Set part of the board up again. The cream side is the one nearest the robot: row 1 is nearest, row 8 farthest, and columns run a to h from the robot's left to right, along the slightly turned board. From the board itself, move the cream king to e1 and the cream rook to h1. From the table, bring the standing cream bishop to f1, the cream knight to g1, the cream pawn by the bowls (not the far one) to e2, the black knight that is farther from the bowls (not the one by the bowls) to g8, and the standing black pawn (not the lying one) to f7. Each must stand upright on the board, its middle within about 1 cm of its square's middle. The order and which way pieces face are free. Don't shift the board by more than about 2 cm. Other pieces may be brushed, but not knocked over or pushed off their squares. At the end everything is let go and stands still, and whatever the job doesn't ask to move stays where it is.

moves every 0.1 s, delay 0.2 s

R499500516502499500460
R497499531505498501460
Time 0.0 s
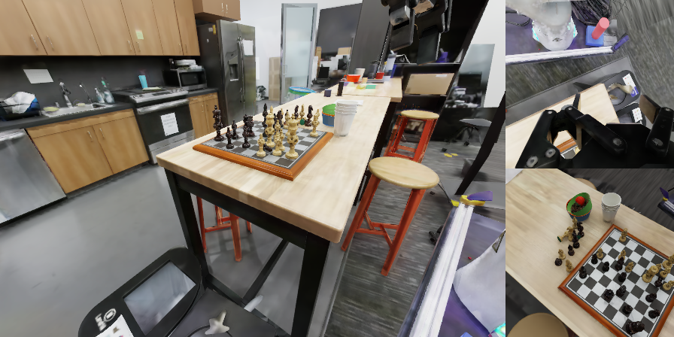C529 R553501324498593464417478449088e634440260

R495499558508496502460
R493497579511494502462
R492496593512494502472
R491496599512493502482
R491497601512493501493
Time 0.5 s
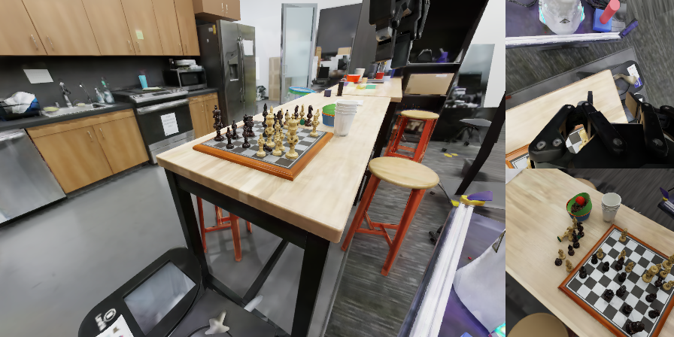C529 R552501341495596474419481444044e630436266

R491497601512493501500
R491496601512493501500
R491495601512494501500
R491495602513494502500
R492495602513494502500
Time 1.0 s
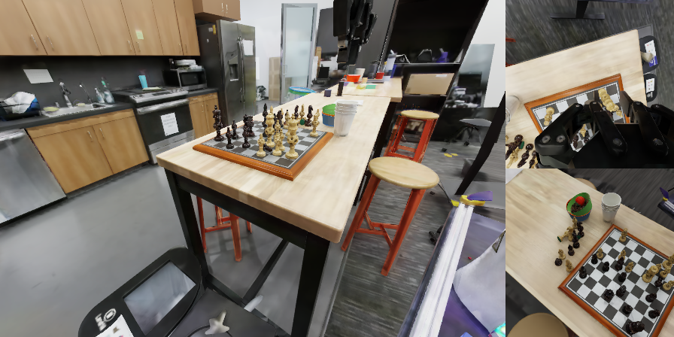C529 R548501371492599488423486437037e620429279

R492496602513494502500
R493496602513494502500
R492496602513494502500
R491496601513495502500
R491496587511495503500
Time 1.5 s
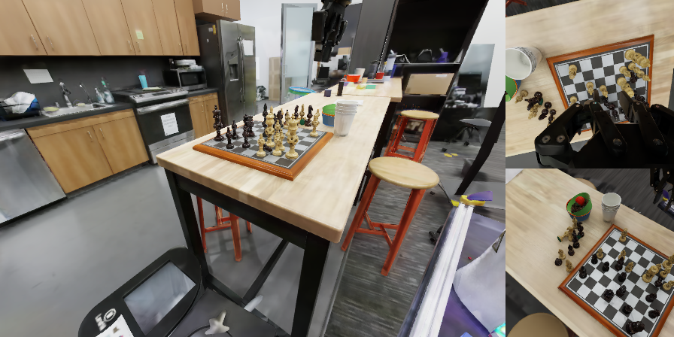C529 R545500405487599503428493431037e608426295

R491496573509496503500
R493496549506497502500
R494495530503498501500
R495494517
R497494512
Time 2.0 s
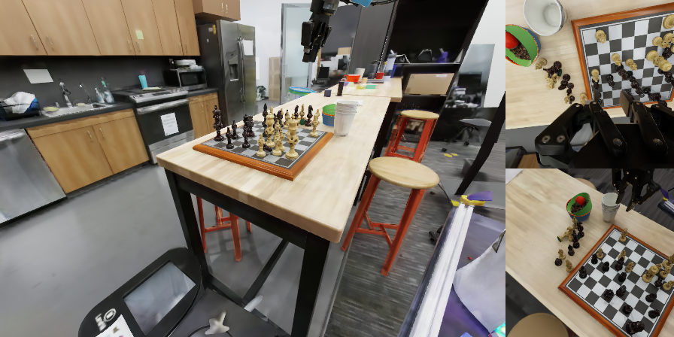C529 R543500430485598514431500428037e598427309

R498494509
R498495507
R499497506
R500499504
R500500502
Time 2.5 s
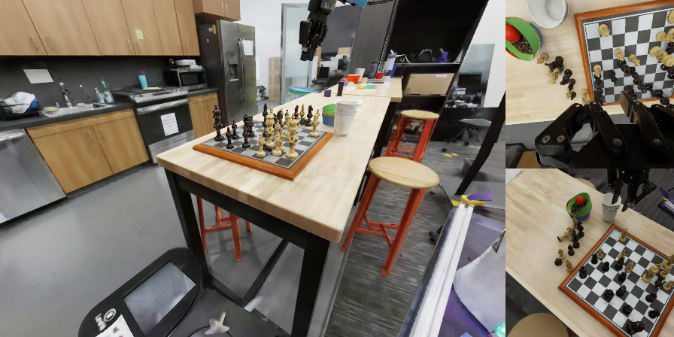C529 R542499433484598515431500427037e596428311

hold
hold
hold
R501500498
R501500498
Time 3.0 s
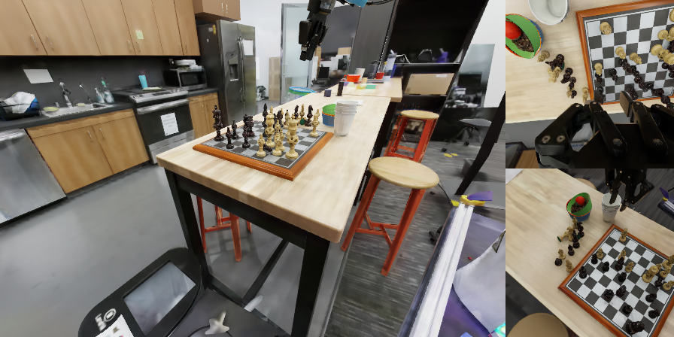C529 R542499434484598515431500427037e596428312

R501500498
R501500498
R501500498
R501500498
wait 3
R504503494499505499500
R507507489497510497500
R515516478493520494500
R521523468490528491500
R524530464488533489500
R523532462488535489500
R520545469492526492500
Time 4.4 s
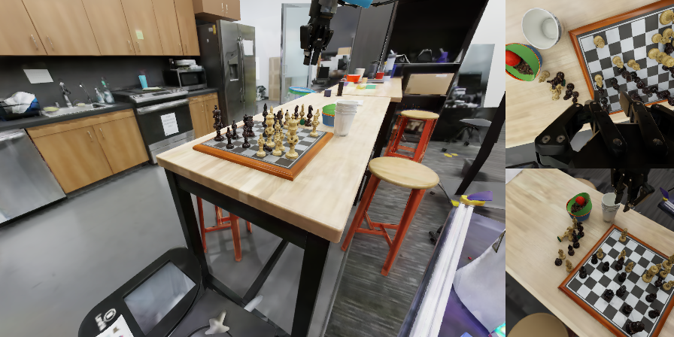C529 R546504429490599508419497441037e596428312

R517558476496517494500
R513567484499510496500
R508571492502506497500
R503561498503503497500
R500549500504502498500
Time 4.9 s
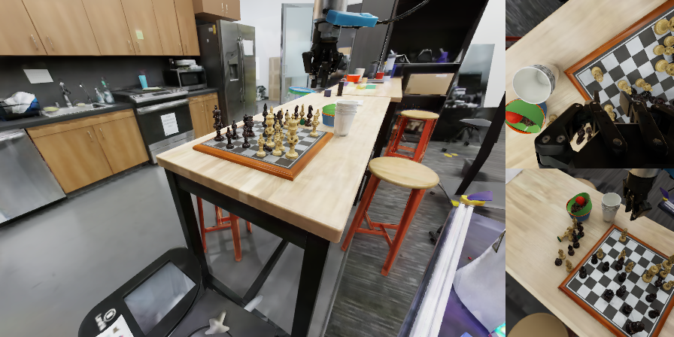C529 R552521419498600497407497464037e596428312

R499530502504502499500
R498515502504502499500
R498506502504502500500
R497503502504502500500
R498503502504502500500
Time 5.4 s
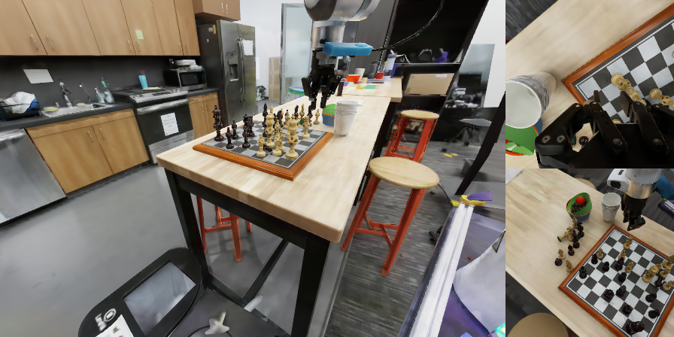C529 R553536418500600497406499465037e593429315

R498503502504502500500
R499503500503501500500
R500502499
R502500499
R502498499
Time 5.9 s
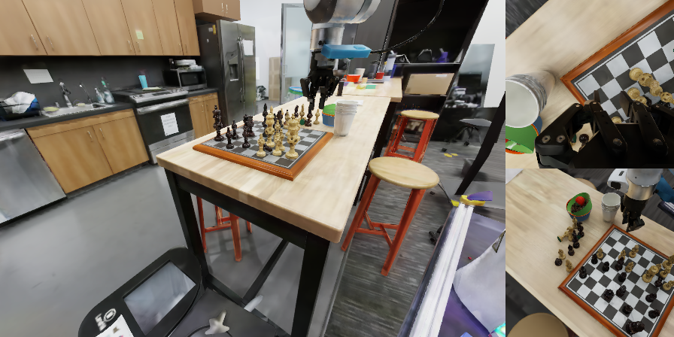C529 R552537419499600499406499466037e593429315

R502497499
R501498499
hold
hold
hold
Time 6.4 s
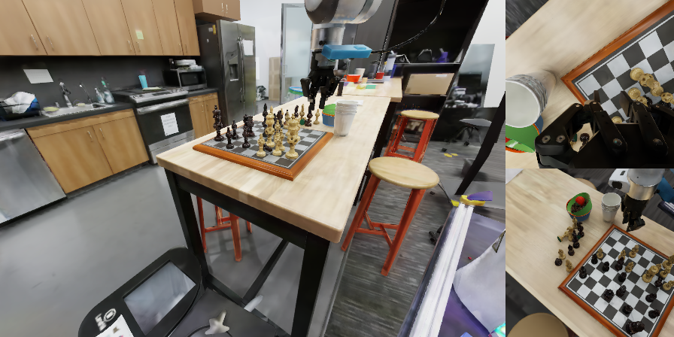C529 R552536419499600500406499466037e594429314

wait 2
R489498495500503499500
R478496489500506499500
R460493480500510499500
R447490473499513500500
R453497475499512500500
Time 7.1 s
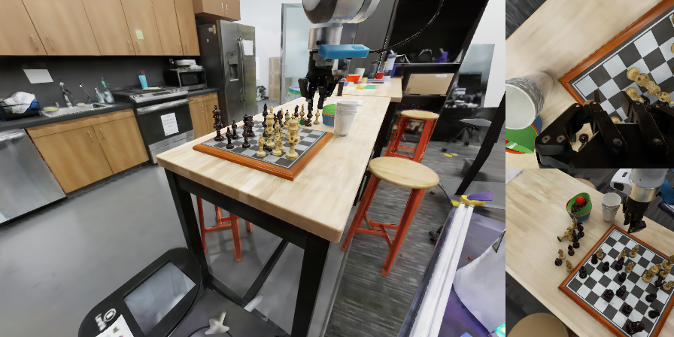C529 R549536417500600500405500470037e593429313

R464504480499510500500
R483506488498506499500
R494506495499504499500
R499504500
R499503501
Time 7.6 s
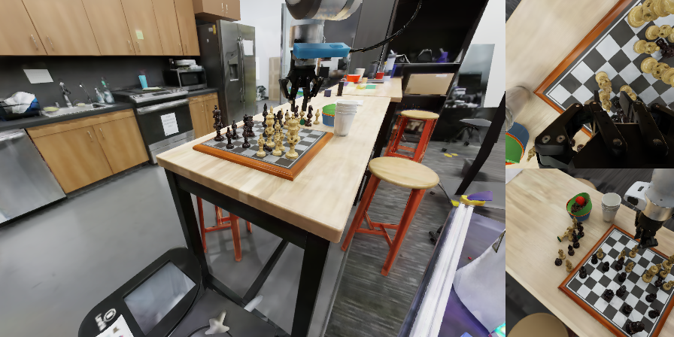C529 R534536409500600500402500482037e592428312

R499502501
R499502501
R499502501
R499502501
R499502501
R499502501
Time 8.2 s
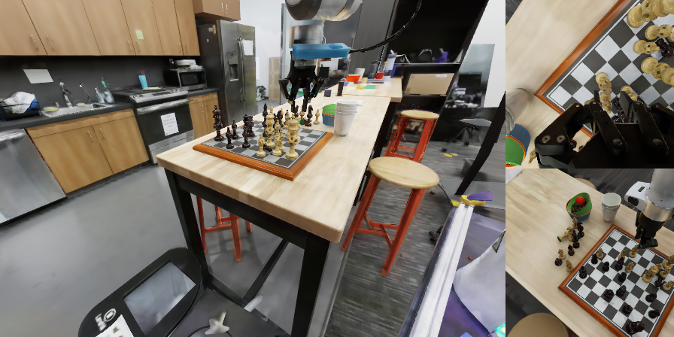C529 R534536409500600500401500483037e592428312

R499501502
R499500502
R499499502
R499499502
R499499502
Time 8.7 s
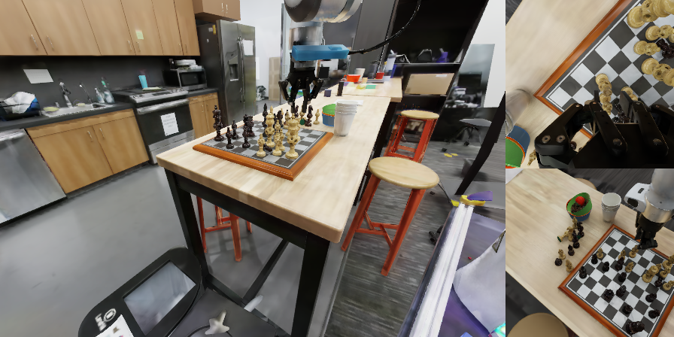C529 R534536409500600500401500483037e591429312

R499499502
R499499502
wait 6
R501506499
R501512499
R501520499
R501527499
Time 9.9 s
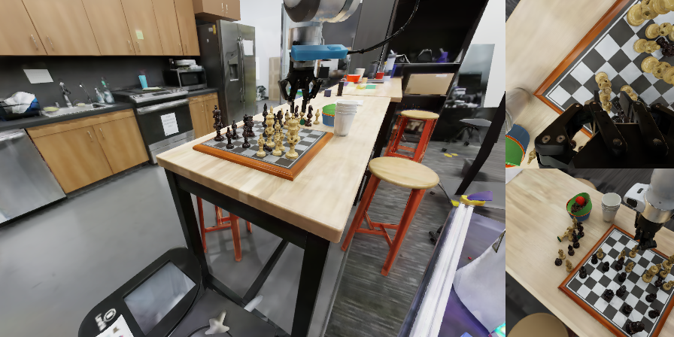C529 R534537410501600500401501483037e590429313

R501526498
R501522497
R501514497
R501507497
R501503497
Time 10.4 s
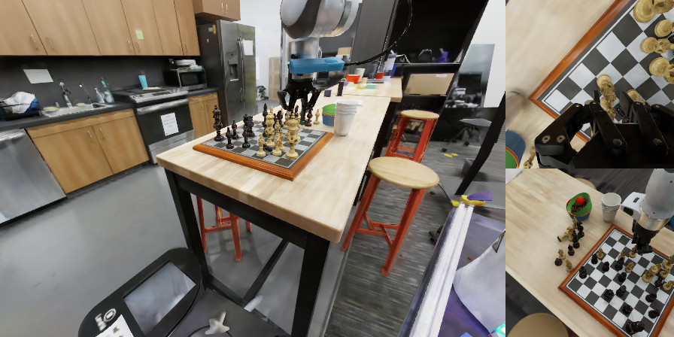C529 R534544410502600500401502483037e588430316

R501501496
R501501496
R501501496
R500500496499500502463
R500498496499499502463
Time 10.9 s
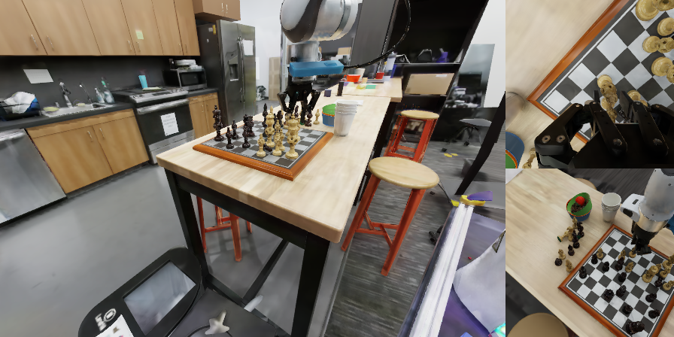C529 R534546411502600500401502483037e588430316

R500497497499499502466
R500497498500499501476
R501498498500499501485
R501499499500500501485
R500500500500500500485
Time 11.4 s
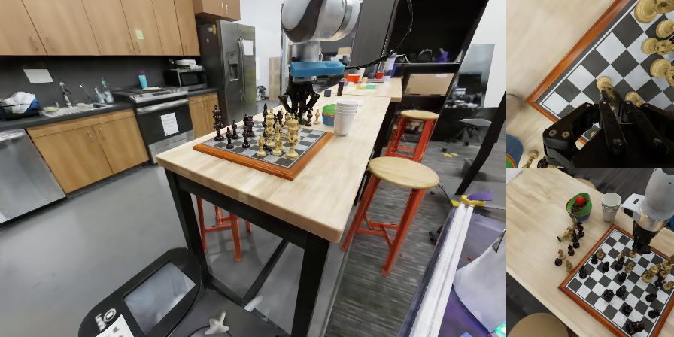C529 R534545410500600500401500483015e588430316

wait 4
R501493501
R501486502
R508473506500501500490
R515462511499502499490
R532468520498509499490
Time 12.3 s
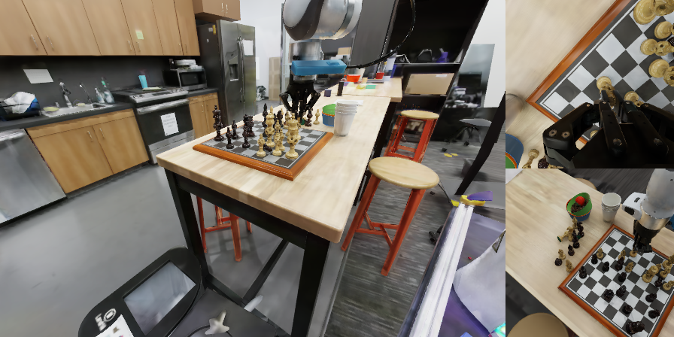C529 R534544410499600501401499483015e589430315

R546477528498514498490
R551495532498517498490
R550509531497517498490
R537519525497515498490
R526525522497514498490
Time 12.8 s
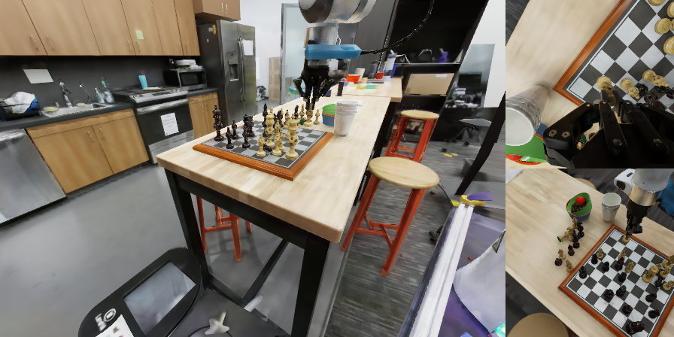C529 R548536419498600502400498495015e593429314

R512525518498510498490
R503523515499506498490
R497515512499504498490
R496509510500503499490
R495504509500503499490
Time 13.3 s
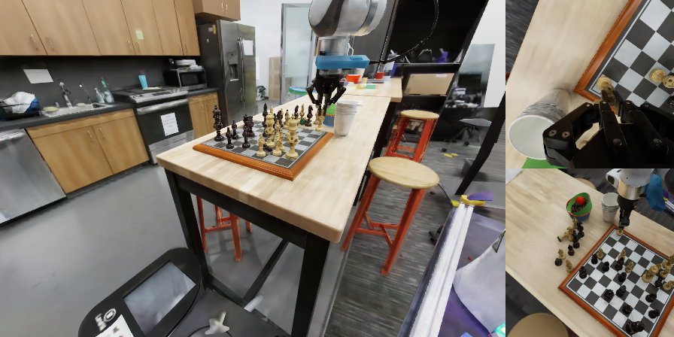C529 R558544423499600500400499506015e592430318

R496501508500503499490
R496501508500503499490
R496501507
R496502506
R497503504
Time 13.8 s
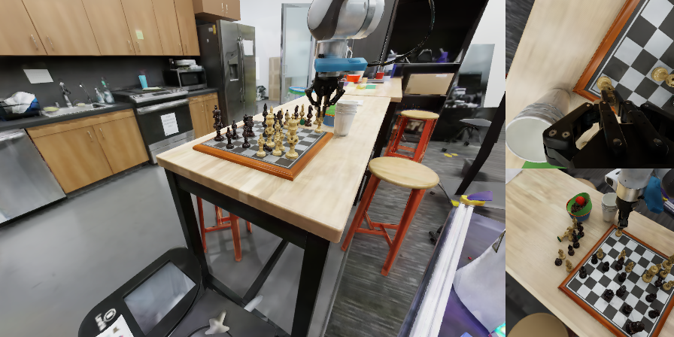C529 R558544424499600500400499508015e591431319

R497502502
R498501500
R498499498
R499498497
R500498497
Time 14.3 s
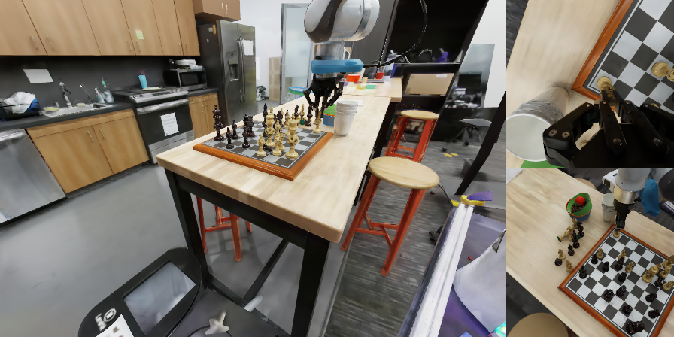C529 R557545426500600500400500509015e590432321

R501498497
R502498497
R502498497
R502498497
R502498498
R501498498
R501498499
R500498499
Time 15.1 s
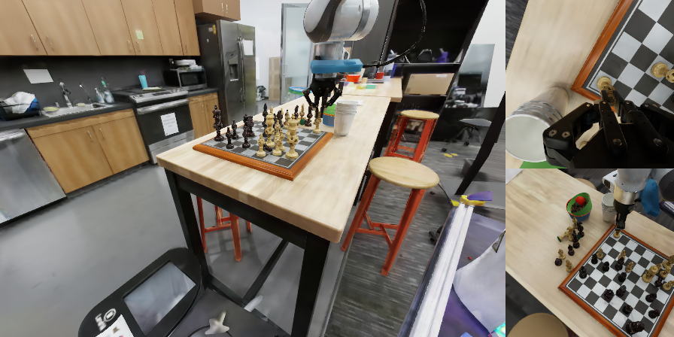C529 R557545426500600500400500509015e590432321

hold
hold
hold
hold
hold
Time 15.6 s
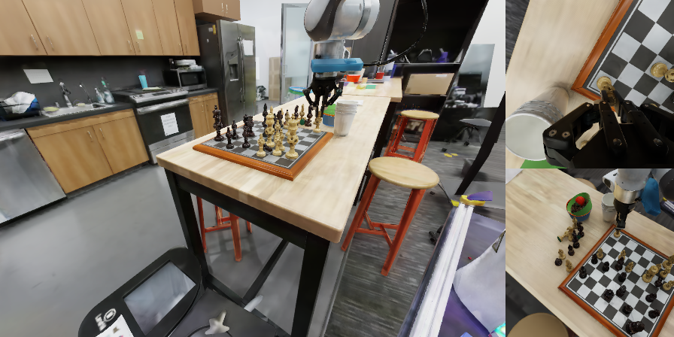C529 R557544426500600500400500509015e590431321

R500503500
R500505501
R500505501500500500515
R500505501500500500515
R500505501500500500515
R500505501500500500507
R500505501
R500505501
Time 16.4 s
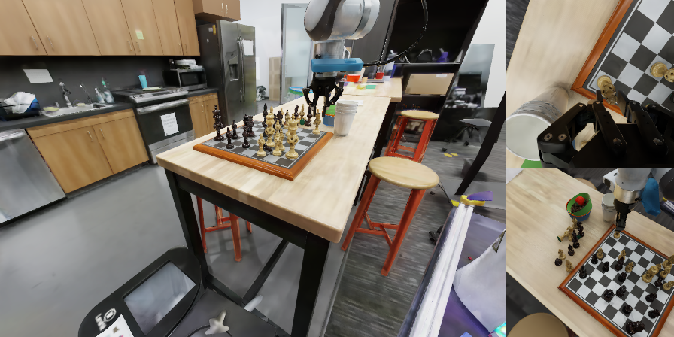C529 R557544426500600500400500510030e590431321

R500504501
R500503501
R500502502
R500501502
R500500502
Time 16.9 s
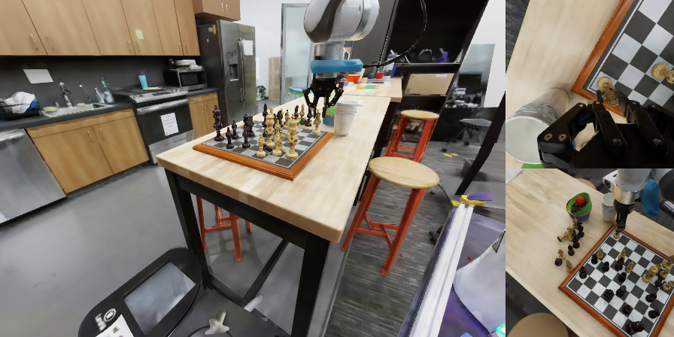C529 R557545425500600499400500510030e590432321

R499489503
R499478504
R496468515503502500500
R494461524505505500500
R490470542508510498500
R486482556511515496500
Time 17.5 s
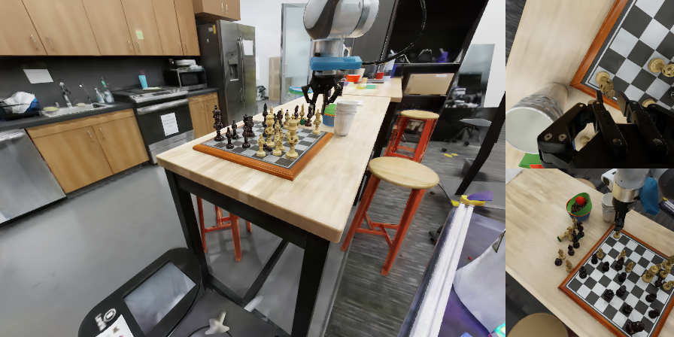C529 R556540430499600503401499511030e589432322

R484495570513517494500
R482506583515519492500
R482511584514518492500
R483512583514517491500
R486508569512514492500
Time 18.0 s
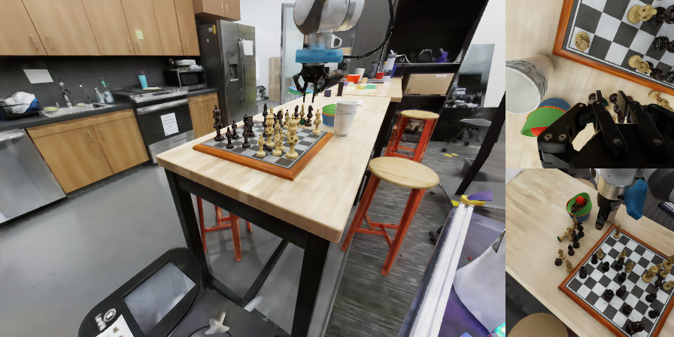C529 R550536448502599516404497528030e584436328

R490504557510511493500
R495500538507508494500
R499497525505505496500
R502495515503503496500
R503494510502502497500
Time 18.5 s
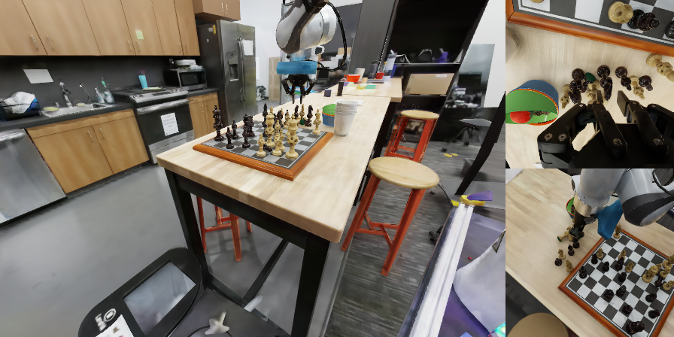C529 R545540466510596526409498540030e575446339

R504495507502502497500
R504496506501502497500
R503498504501502497500
R502499502
hold
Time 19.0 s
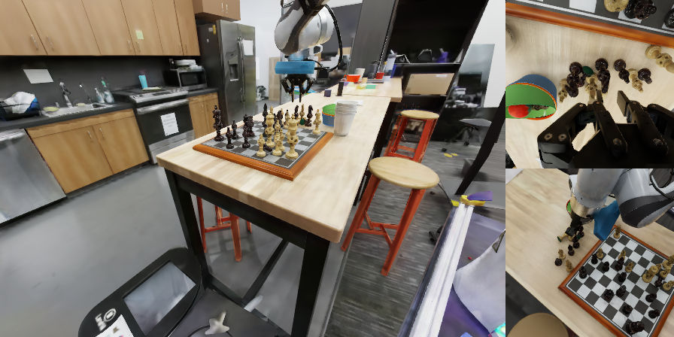C529 R545538469512595528409499542030e574447341

R501500498
R501500498
hold
hold
hold
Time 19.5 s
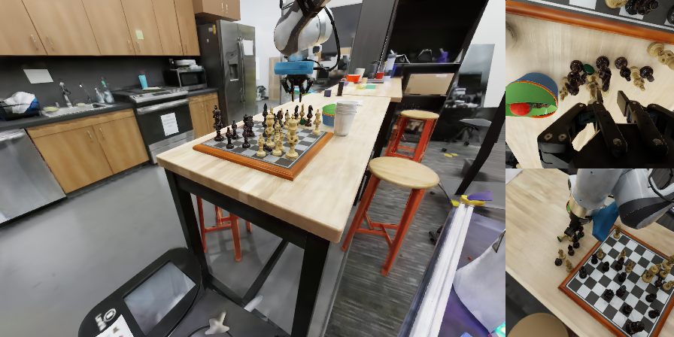C529 R546538470514595528410500543030e573448341

R500506500
R501513501
R501522501
R500529501
R500528502
R499523503
R498515503502499503500
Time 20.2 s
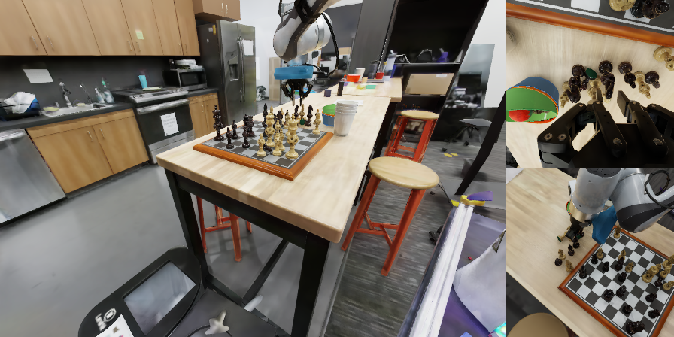C529 R546544469515595526410503543030e572450342

R499508502502499503500
R499503502502499504500
R499502502502499504500
R499502502502499504500
R499502502502499504500
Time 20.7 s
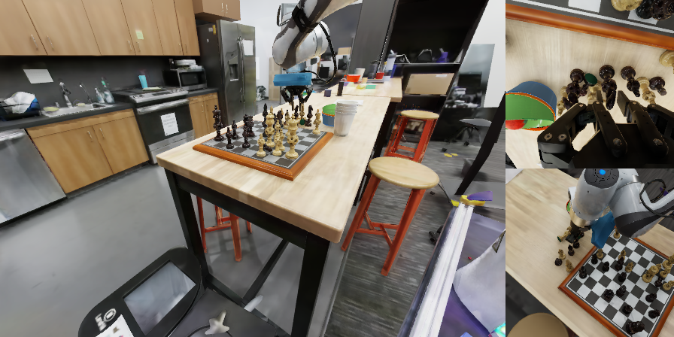C529 R546548469516595526410504543030e571452344

R499502500501499503470
R499502498500499503470
R498500497500499502473
R497499497499499502484
R497499496499499501486
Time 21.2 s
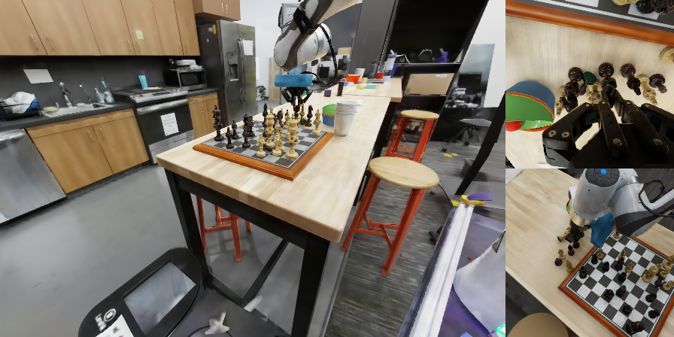C529 R546549471514595528410501543015e571451344

R498499496499499501486
R499499497499499500486
R500499498
hold
hold
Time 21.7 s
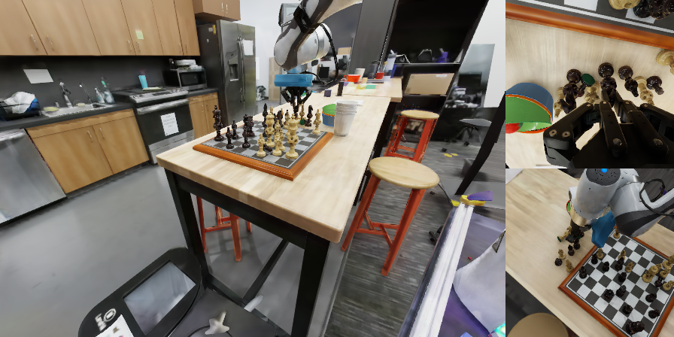C529 R545549470513595528409500542014e572451344

hold
R500494498
R499488495
R498483493
R498480490
R499475489
R499472489
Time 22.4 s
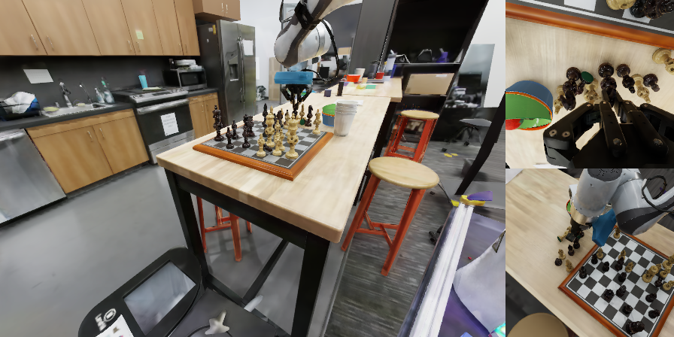C529 R545546470512595528409499542014e573450343

R498465490
R497460492
R486451492500497497490
R475443493500494496490
R455444491500489496490
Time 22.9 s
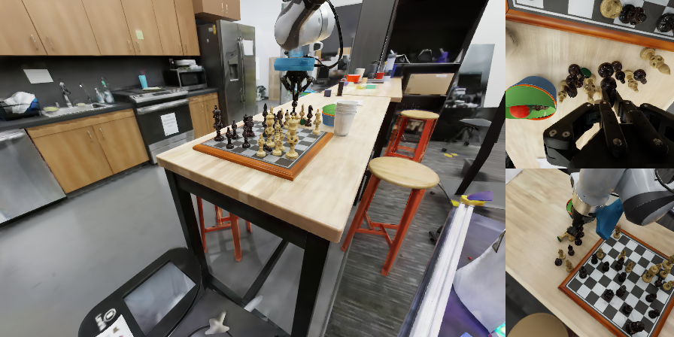C529 R543534467509596528409497542014e575445339

R441448489500485496490
R431457489500483495490
R428463490501482495490
R427471492501481495490
R427476496501481494490
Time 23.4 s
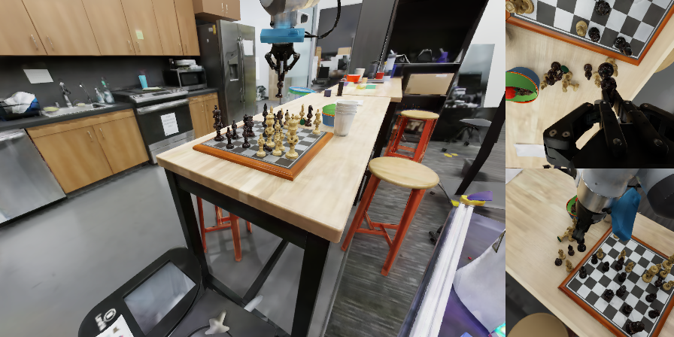C529 R523514461503596529403495525014e574443335

R436501500501484494490
R444524503501487495490
R463553507501492495490
R478571510501497496490
R488572514503499497490
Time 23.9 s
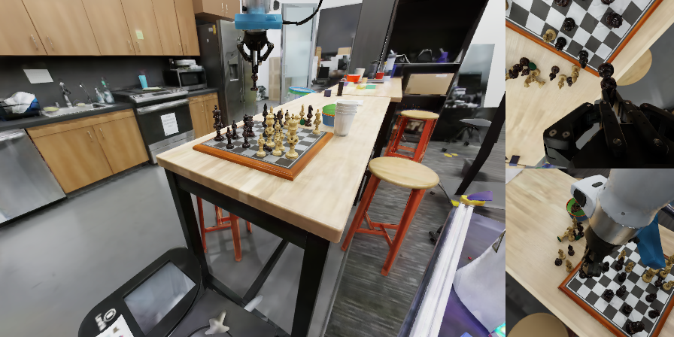C529 R498510454497596529400497502014e568447335

R495569512503500497490
R497557509503501498490
R498546507503501498490
R499534506503502499490
R498527506503502499490
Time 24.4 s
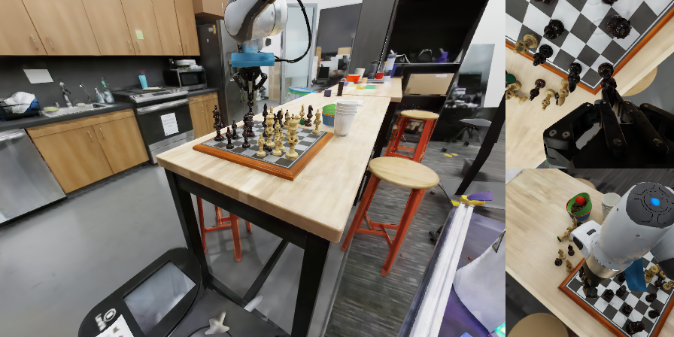C529 R495534456498596528400499499014e563453339

R498517506503502499490
R498511506503502499490
R498507506503502499490
R498506506503502499490
R498506506502502499490
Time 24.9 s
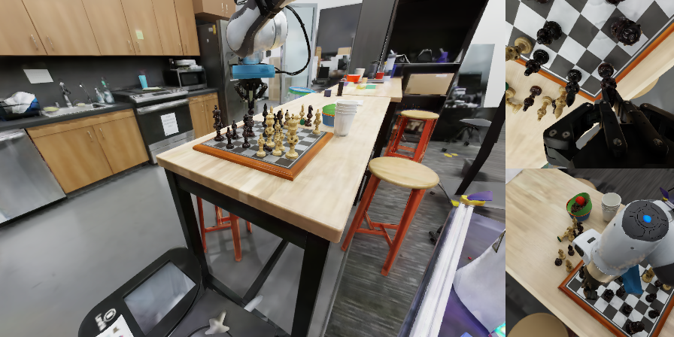C529 R495541456498596528400499498014e562454340

R498506506502502499490
R498505506502502498490
R498504505502502498490
R499502505502501498490
R499499505
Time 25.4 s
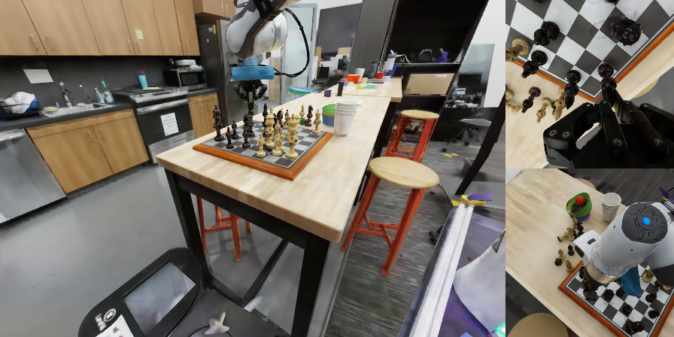C529 R495542456498596529400499499014e562455340

R499498504
R500498503
R500499502
hold
hold
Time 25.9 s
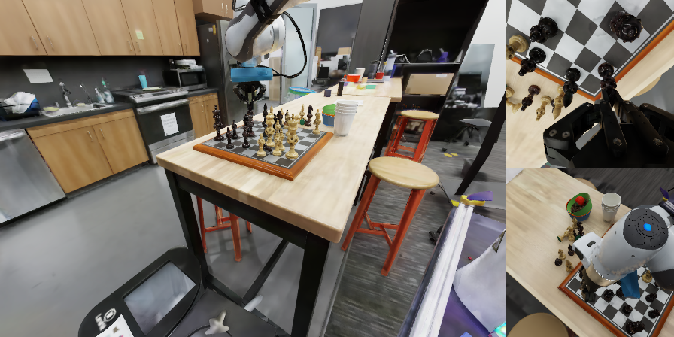C529 R494542457500595531400500500014e561456341

hold
R501500498
R501500498
R501499498
R501499498
R501500498
R501500498
R501499498
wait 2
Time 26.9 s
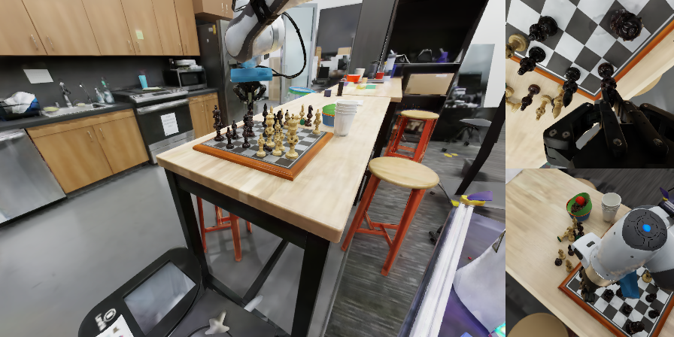C529 R494542457500595531400500500014e560456341

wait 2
R502500501
R503500502
R503500502
R503500502
R502502503
R501505504
R500505504
R500505504
R500504504500500501514
R500504504500500501513
R500503504500500501513
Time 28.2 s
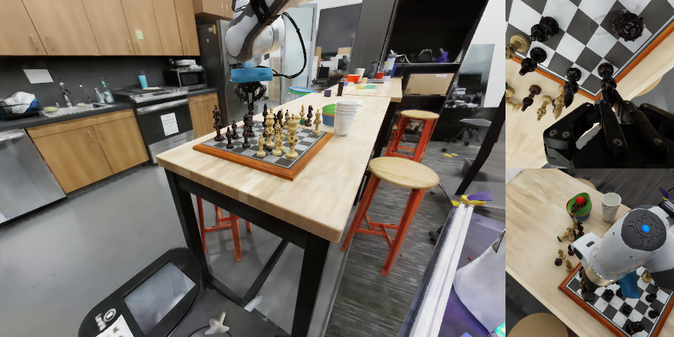C529 R494543457501595530400500500014e560456341

R499503504500500501506
R498502503
R497502502
R497501501
R497500500
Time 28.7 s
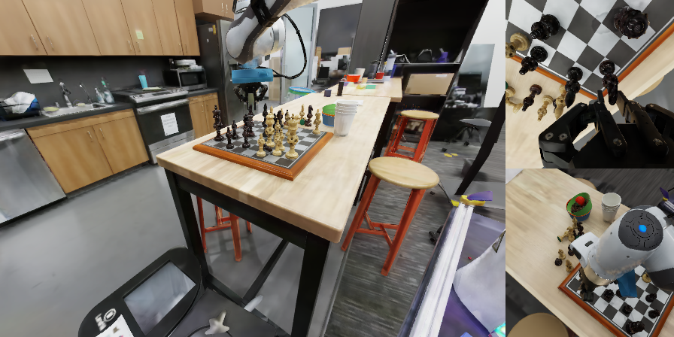C529 R495543458501595530400501501027e560457341

R498500500
R498500499
hold
R499486499
R499473500
R509460502499499500500
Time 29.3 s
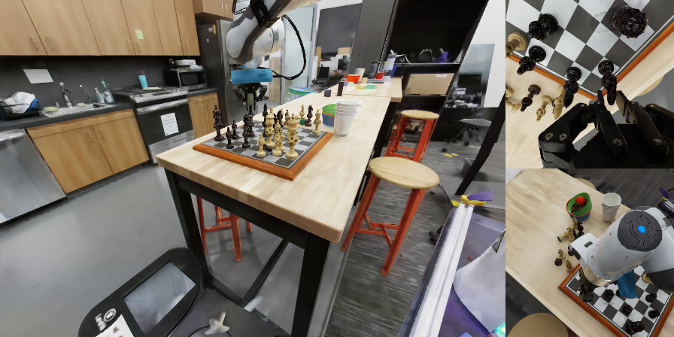C529 R494543459500595530400500501027e561457342

R521453501497498499500
R546466505494496499500
R566482509492495499500
R582499513490494499519
R589511513489493499519
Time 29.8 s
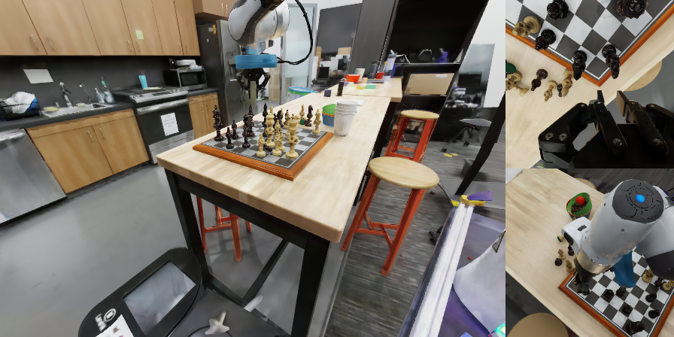C529 R500532463499595530400499498027e564455342

R590515511488492499516
R587515508488492499506
R580512507489492499500
R573512507490492498500
R555510506491494499500
